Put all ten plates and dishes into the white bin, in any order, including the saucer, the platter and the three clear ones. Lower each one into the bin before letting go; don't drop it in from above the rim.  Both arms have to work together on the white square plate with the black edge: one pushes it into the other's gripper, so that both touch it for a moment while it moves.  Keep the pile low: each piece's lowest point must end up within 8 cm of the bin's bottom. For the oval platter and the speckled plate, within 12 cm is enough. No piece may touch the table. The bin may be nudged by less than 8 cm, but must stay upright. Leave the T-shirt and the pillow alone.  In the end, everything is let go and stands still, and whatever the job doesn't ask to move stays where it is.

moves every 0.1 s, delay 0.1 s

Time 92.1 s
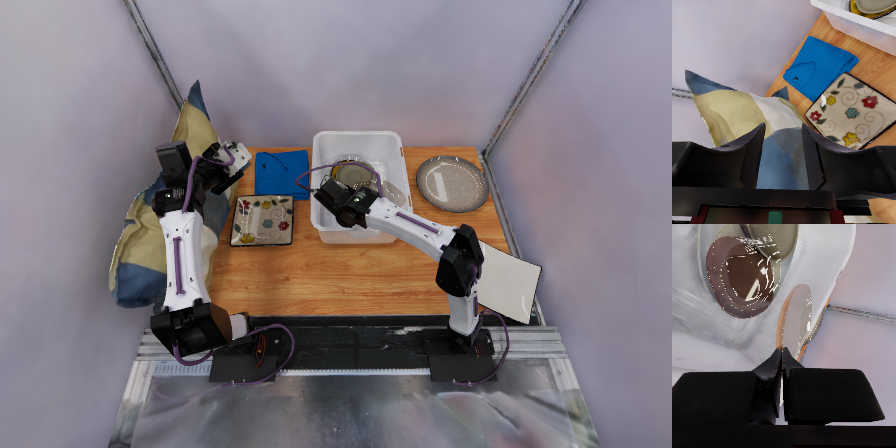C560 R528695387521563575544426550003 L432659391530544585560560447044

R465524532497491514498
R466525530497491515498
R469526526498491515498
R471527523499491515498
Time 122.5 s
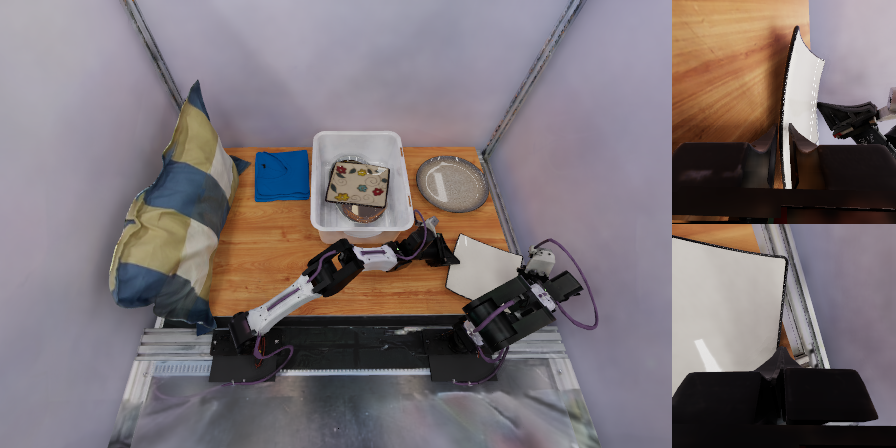C560 R650734336531569565595485471000 L606738358592534520538409483011

R506461498501496504500 L501440490503500499490
R499462502500495503500 L502437490504500497490
R495466502500496502500 L505436492505500495490
R494472502500496502500 L507437494506500492490
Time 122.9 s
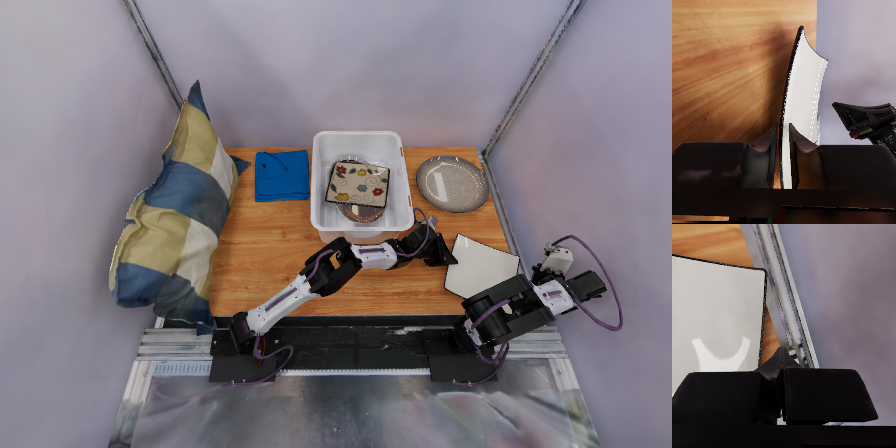C560 R654723334528570566595487472000 L603737357588542520545412486011

R494478501500497502500 L509437495506500491490
R496480502501497502500 L510435495507500489490
R498481502 L510435495507500489490
R499480503 L511435495507500489490
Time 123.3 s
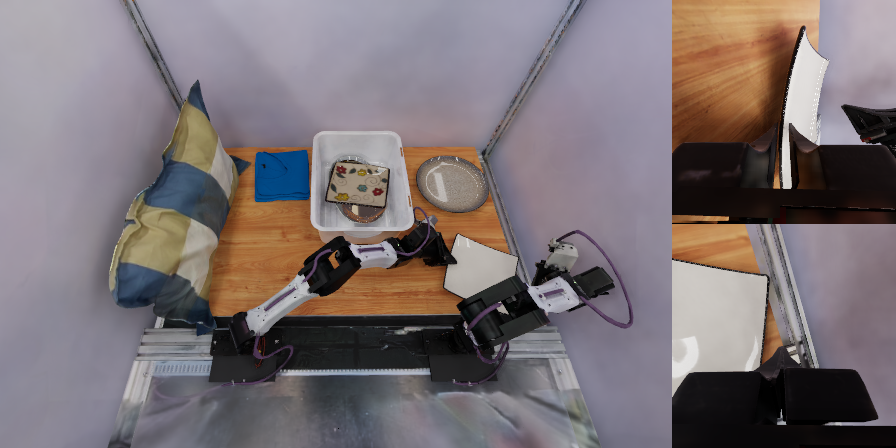C560 R652719334526571565596490473000 L603736357588544520547412487011

R500480503 L511436495507500488490
R500480504 L512436495507500488490
R501480504501498498500 L512436495508500488490
R501483504 L512436495508500488490
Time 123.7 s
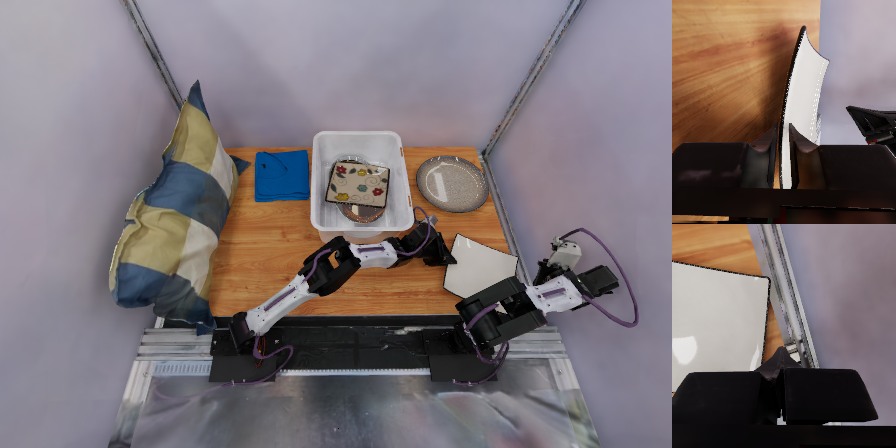C560 R652717334525571565596491473000 L603736357587544520547413487011

R501486504 L511438496507500488490
R501488504 L511440497507501487490
R501489504 L512443499506502487490
R502489504 L511450500505502487491
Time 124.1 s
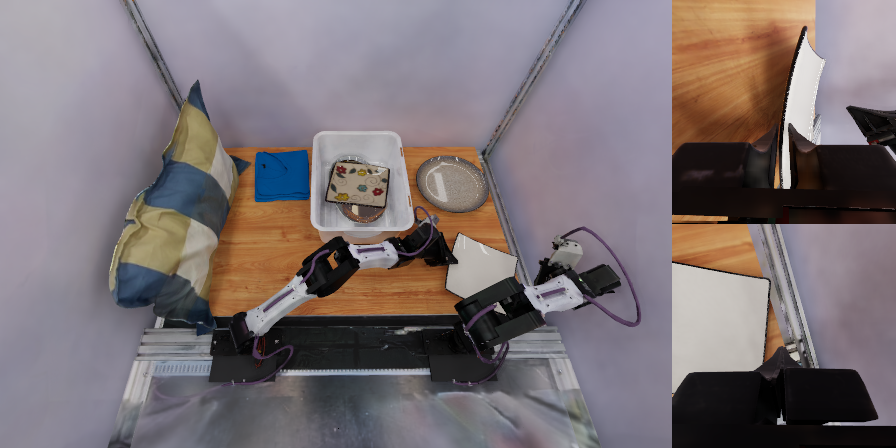C560 R652716334525571565596491473000 L603731355587544522547413484008

R502489504501498498500 L509461502503501489493
R503490503501498498500 L508470504501500490494
R501493502 L508471504501500490494
R500497501 L508471504501500490494
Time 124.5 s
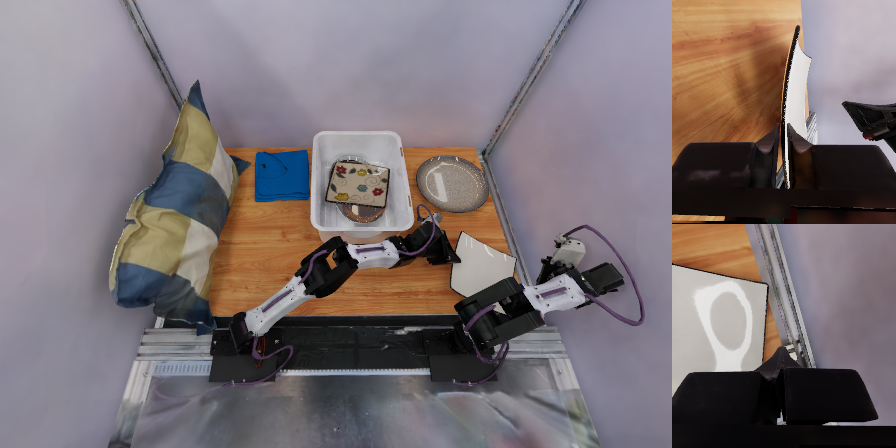C560 R653713334526571566596489473000 L603729355588543522547413482007

R498500501 L508471504501500490494
L508472504501500490494
L508472503501500490494
L508473502501500491494
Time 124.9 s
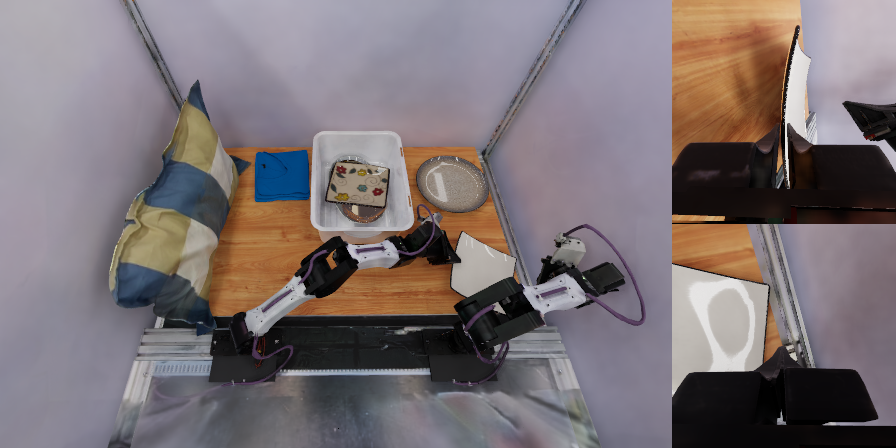C560 R652713334525571566596489474000 L604728355588542522546413482007

L507475502501500492495
L507475502501500492494
L507476502501500492494
L506477501502500493494
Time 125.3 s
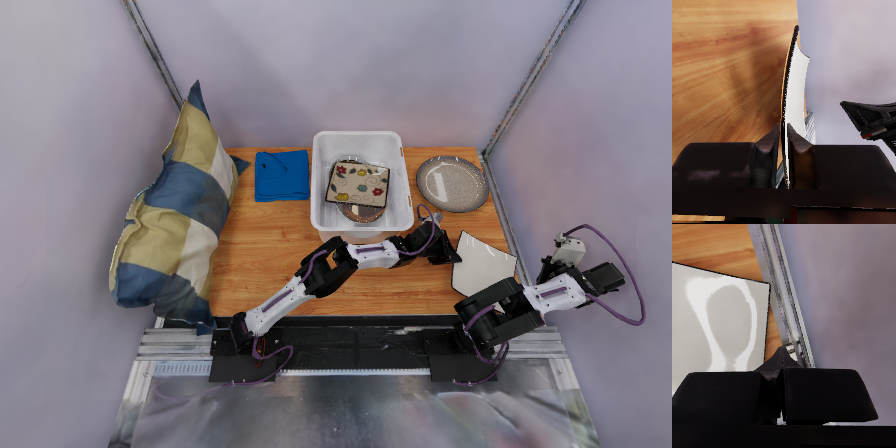C560 R652713334525570566596489475000 L604727355589541522545412482007

L505481500501501494494
L503485501501501496494
L502488501
L501491500
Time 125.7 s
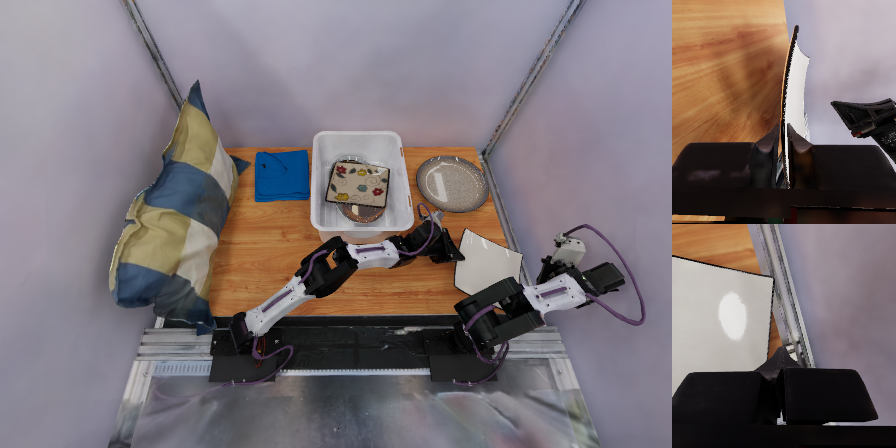C560 R652713334525570566596489475000 L605724355591536522540410482007

L501494500
L500497501
hold
L499504500
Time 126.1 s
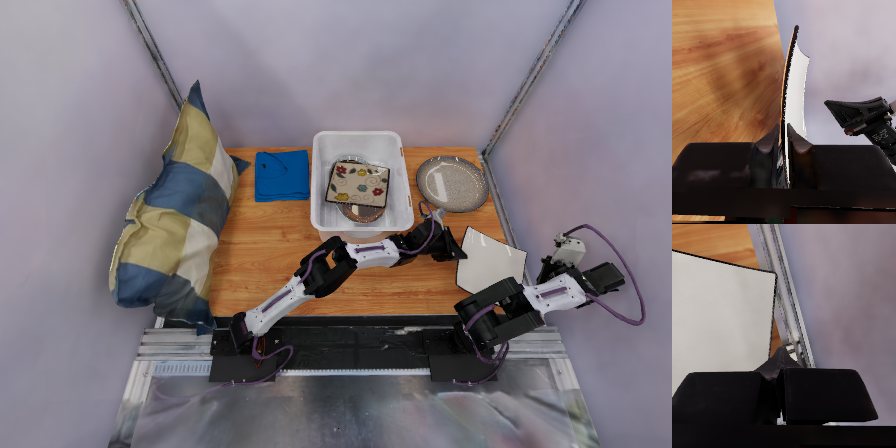C560 R652713334525570566596489475000 L606721355591534522538410481007

L499506500
L499506500
L499506500
L499505500
L499505500
L499505500
L499505500
L496501501500500502494
L493497503501500503494
L486487506502500504494
L478478510503500506494
L471469514504500507494
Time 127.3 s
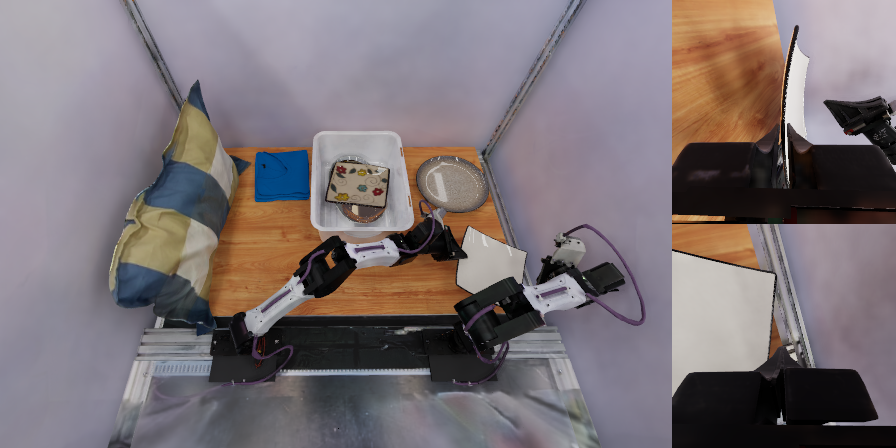C560 R652713334525570566596489475000 L605719355591535522539410480007

L466467518504500507494
L464472519503500508494
L462483517502500510494
L462495514500501513494
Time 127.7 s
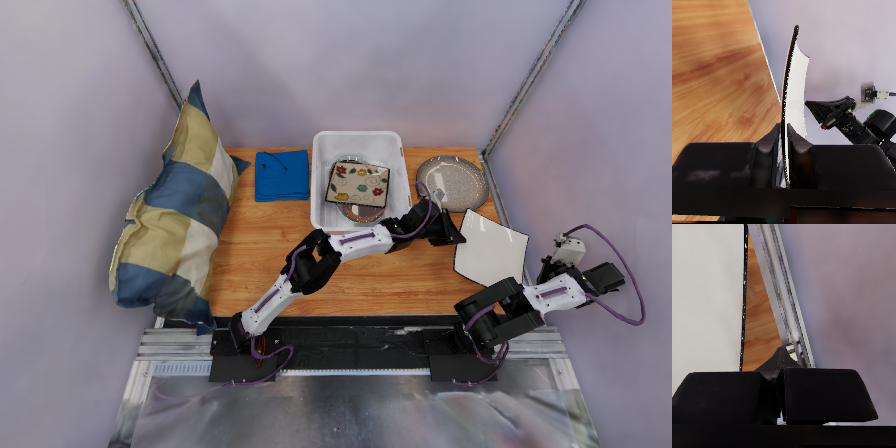C560 R652713334525570566596489475000 L598701361591533525539411475007

L461504512499501515494
L461508511498501515494
L461507512498501514494
L460503513498501513494
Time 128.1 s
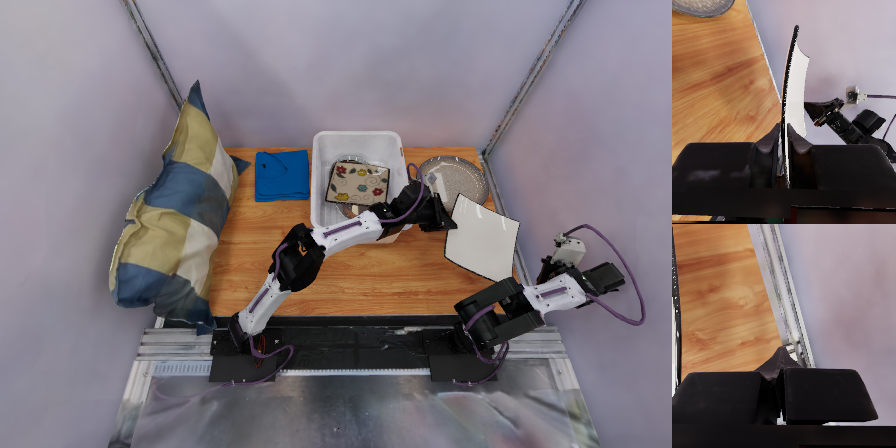C560 R652713334525570566596489475000 L589692366589537527544414473007

L459498514499501511494
L459496515499500510494
L460494516499500509494
L460496516498500509494
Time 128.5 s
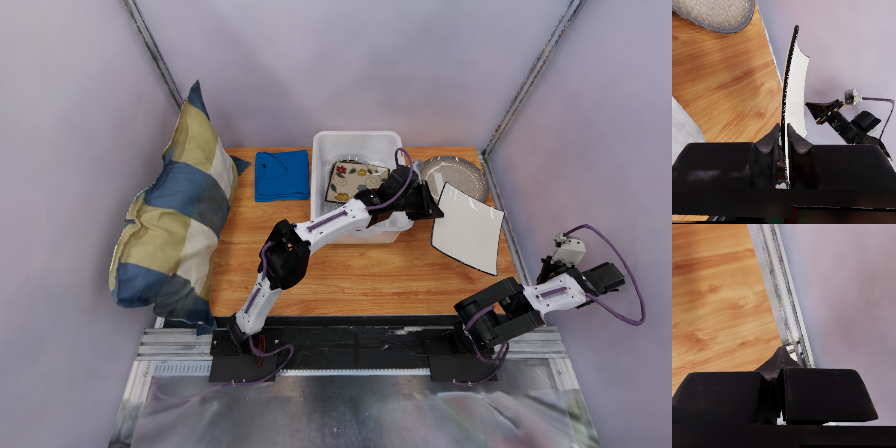C560 R652713334525570566596489475000 L578685372586541530549417473007

L461498516497500509494
L461499516497500508494
L461497517497500507494
L461496517497500506494
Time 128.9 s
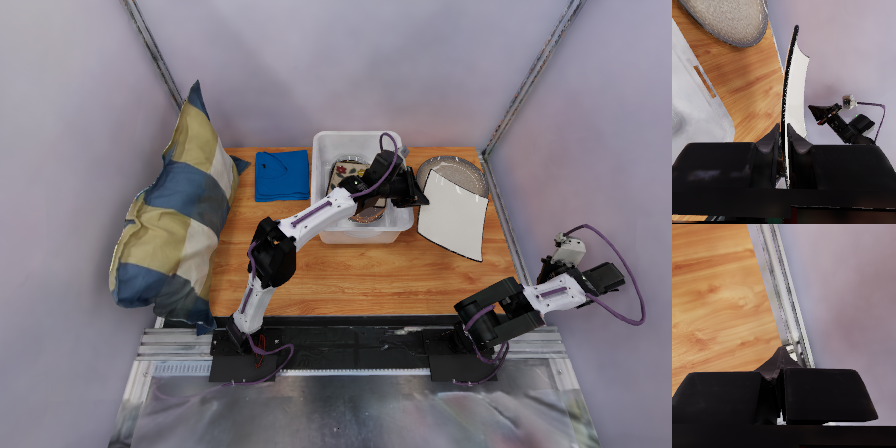C560 R652713334525570566596489475000 L567680379583544533553419475007

L461494517497500506494
L461495518497499505494
L461498518497499505494
L460502518496499504494
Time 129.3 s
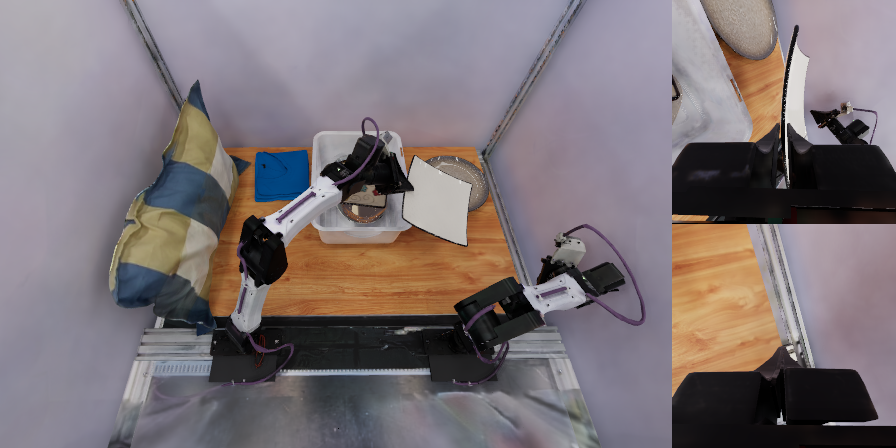C560 R652713334525570566596489475000 L554673388581545539555420477007

L461505518495499505494
L462508519495499504494
L462510519495498504494
L462512519494498504494
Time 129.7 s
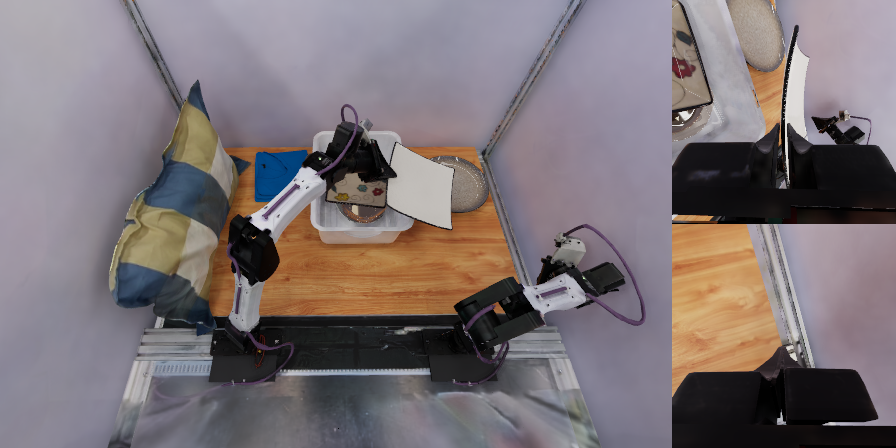C560 R652713334525570566596489475000 L544670395579544543557420479007

L462514519494498504494
L463517519494498503494
L463520520494498503494
R498501505500498498514 L464522520494498503494
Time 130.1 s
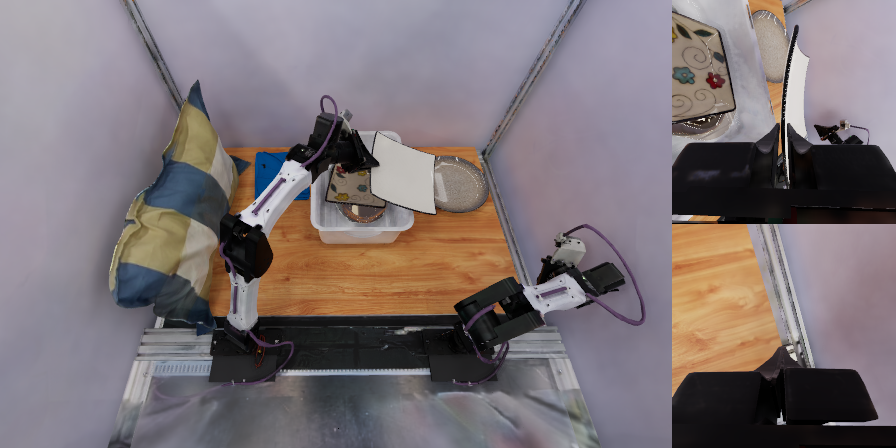C560 R652713334525570566596489475000 L532668404575544549558420483007

R495503509500496496506 L465525520493498503494
R489505520501490492506 L466530520493498503494
R482509528501486488500 L467534520493497504494
R480510533501483484505 L469541521492497504494
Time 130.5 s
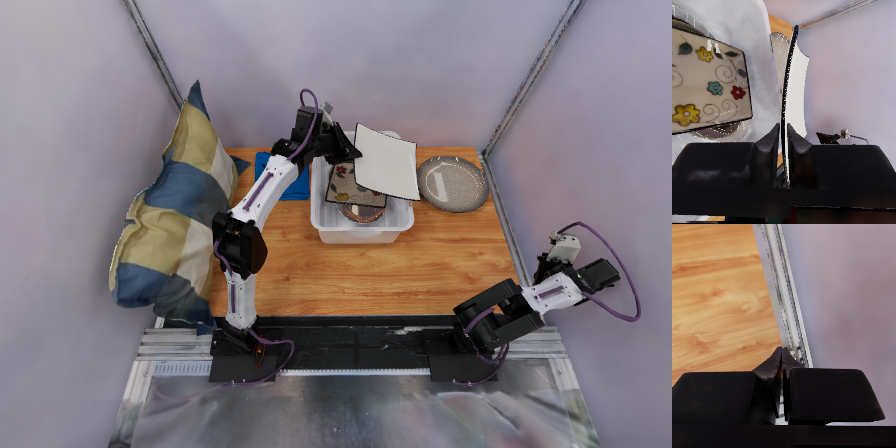C560 R649714340523568570597485483003 L518668413571544556559420487007

R482508536501483481500 L471547522492497505494
R486506536501483479505 L473555523491497505494
R489505536501484478500 L475564524491497506494
R490505536502484477505 L477575524489497508494
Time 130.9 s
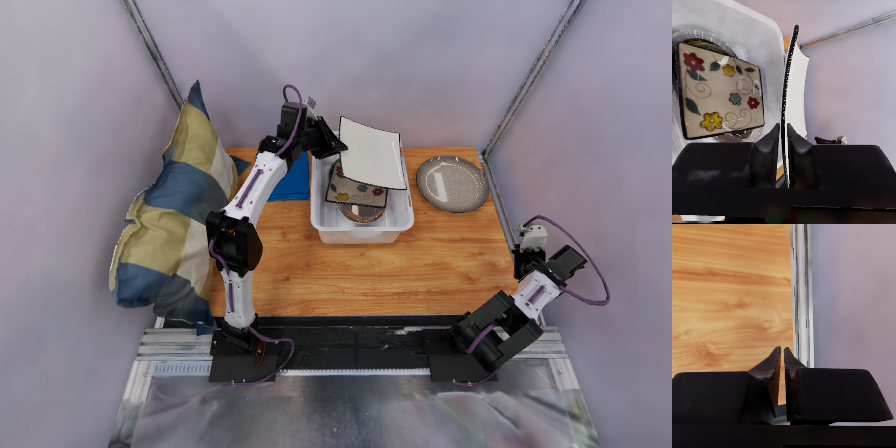C560 R641717350517564575596473501007 L510668418567543561561421489007

R497502524502490481500 L486573518488499508494
R498502524502490481500 L487580519487498509494
R504501515501495486500 L492576515487499508494
R505502509500498490500 L495571512487499507494
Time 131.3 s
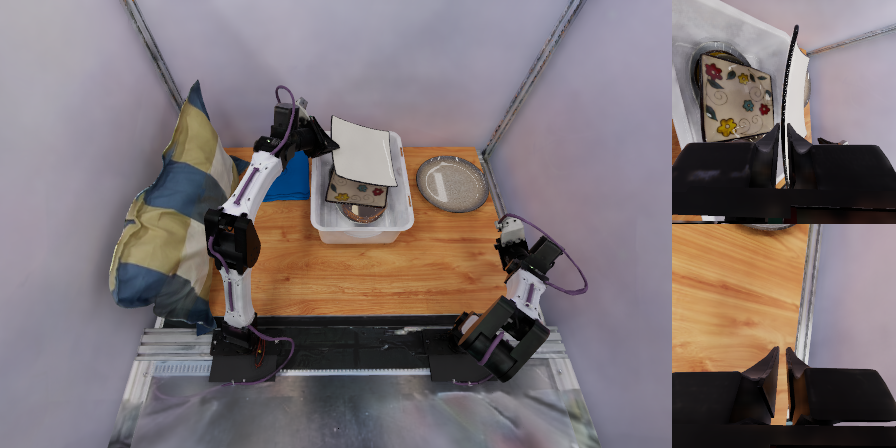C560 R636718360515559580589456516011 L505673423564544563563423490007

R499506514500495488500 L491579514487497509494
R500507510500496490500 L491575512487497509494
R499508508499497492500 L492573511487497508494
R504505501499500495500 L493570509486498507494
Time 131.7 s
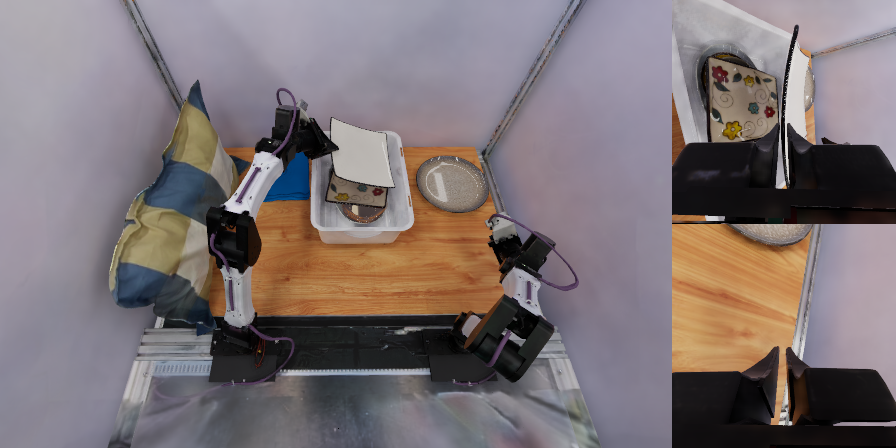C560 R634719364513557581584450521011 L504676425562545564565424491007

R500505511500496490500 L489579512486497509494
R499506510500496492506 L490576511486497509494
R499507507499497493506 L491575510486498509494
R503505501499500495500 L492572507486498508494
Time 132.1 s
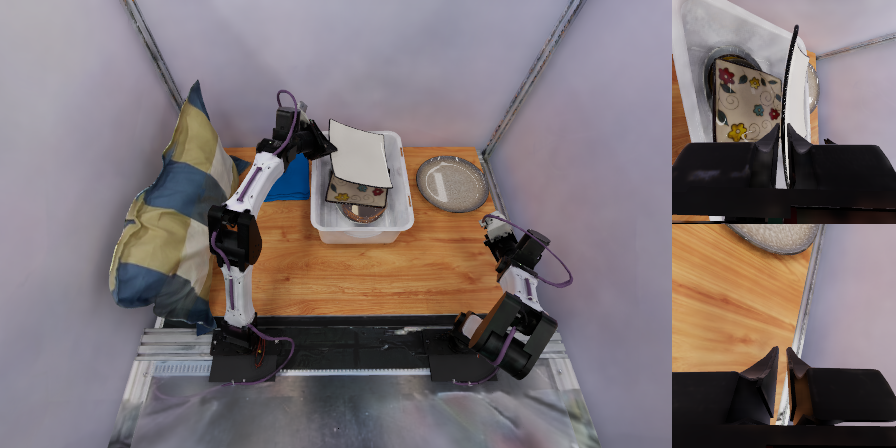C560 R633719366512555582581446524014 L503678426560547565566425493007

R499505510500496490500 L493577507487498511494
R499507509500497491500 L494574505487498510494
R499508507499497493500 L494572504487498509494
R497508513500495490500 L495581505486497512494
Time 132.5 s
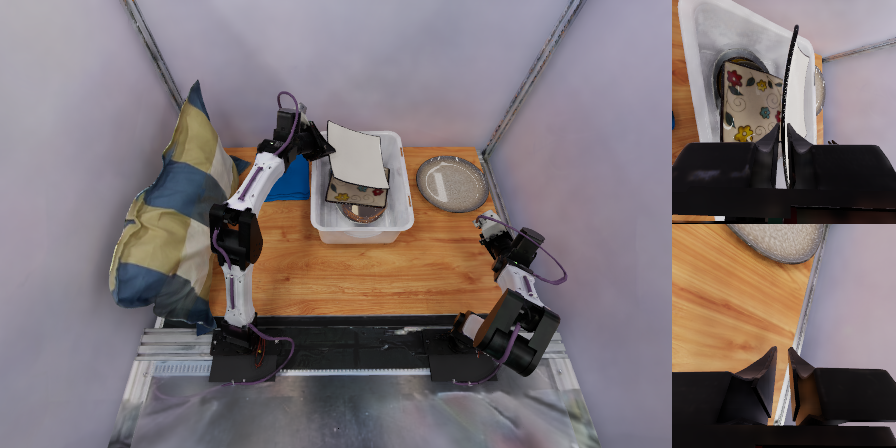C560 R631720369511554583577442528017 L502681427557549566568427494007

R500504511500496491500 L496578504486498511494
R500505508500497492500 L497574503487499510494
R498506512501495489500 L498576502488498514494
R494508521502490484500 L501577500489498517494
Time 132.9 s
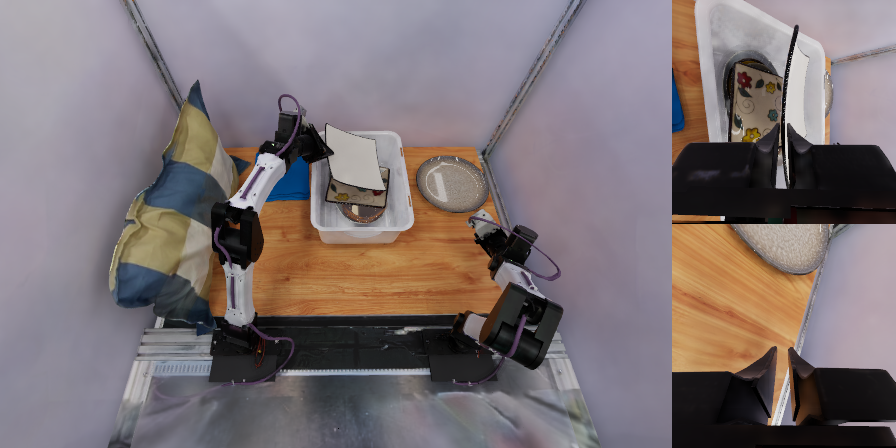C560 R630720373509553585571437531017 L500686429553552567572430497007

R494509519501491486506 L502574499489499516509
R498506511501495489506 L502572497488500514500
R500501513503495487500 L502574496488500516500
R496503522504491483500 L500577497489498520500
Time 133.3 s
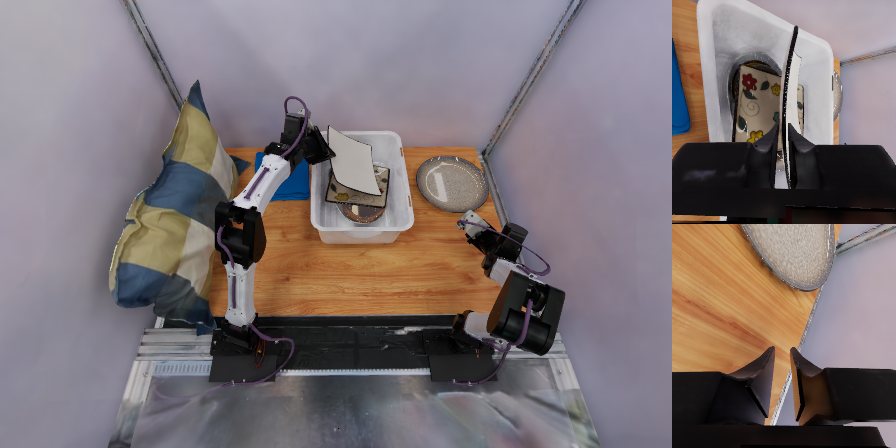C560 R626723378505552585562431538022 L502688429549554569576435496010

R496506518503492486500 L499574497488498518514
R498505511502495489500 L500573496488500517506
R505497503503500492500 L499574494486501515500
R505495501502501494500 L496578492484501514495
